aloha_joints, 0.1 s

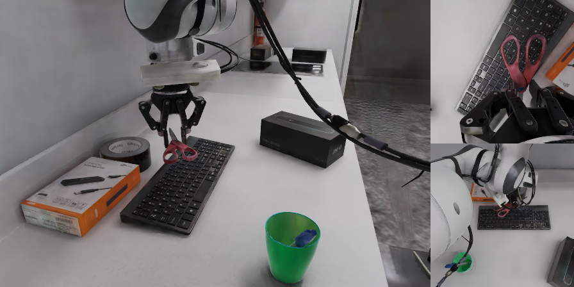R joints -4 30 -20 -90 11 119 33, 649 -242 100, -1 0 -100, 86 51 -1, 29. Camera 400 334 380, 24 -87 -42, -96 -27 0
[-0.072, 0.530, -0.349, -1.564, 0.189, 2.078, 0.577, 0.35]

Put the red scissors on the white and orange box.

[-0.046, 0.596, -0.343, -1.465, 0.204, 2.042, 0.706, 0.00]
